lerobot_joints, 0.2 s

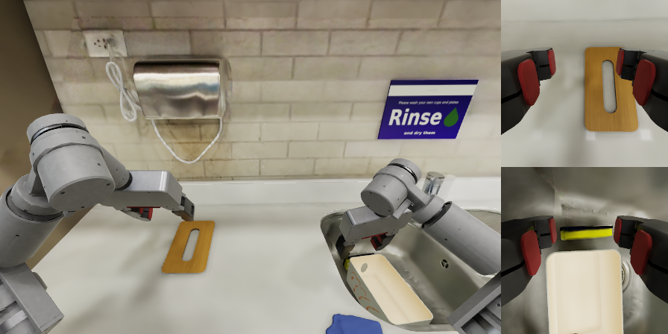R joints 163 -84 39 65 31 -101 -149, 740 -388 -73, 42 -16 -89, 7 -97 21, 106. L joints -151 -96 139 -105 -15 122 -55, 710 239 112, 64 -1 -77, -6 -100 -4, 106. Torso joints 500. Base. Camera 124 -1 556, 90 -1 -44, -2 -100 -1
{"right_j1.pos": 162.5, "right_j2.pos": -84.3, "right_j3.pos": 38.8, "right_j4.pos": 65.4, "right_j5.pos": 31.2, "right_j6.pos": -101.1, "right_j7.pos": -148.7, "right_grip.pos": 100, "left_j1.pos": -150.7, "left_j2.pos": -95.7, "left_j3.pos": 139.3, "left_j4.pos": -105.3, "left_j5.pos": -14.7, "left_j6.pos": 122.3, "left_j7.pos": -55.2, "left_grip.pos": 100, "t1.pos": 500.5, "forward.pos": 0.0, "left.pos": 0.0, "turn_left.pos": 0.0}

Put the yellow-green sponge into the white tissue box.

{"right_j1.pos": 162.2, "right_j2.pos": -84.6, "right_j3.pos": 38.5, "right_j4.pos": 63.5, "right_j5.pos": 31.1, "right_j6.pos": -99.4, "right_j7.pos": -149.0, "right_grip.pos": 100, "left_j1.pos": -150.7, "left_j2.pos": -95.7, "left_j3.pos": 139.3, "left_j4.pos": -105.3, "left_j5.pos": -14.7, "left_j6.pos": 122.3, "left_j7.pos": -55.2, "left_grip.pos": 100, "t1.pos": 500.5, "forward.pos": 0.0, "left.pos": 0.0, "turn_left.pos": 0.0}
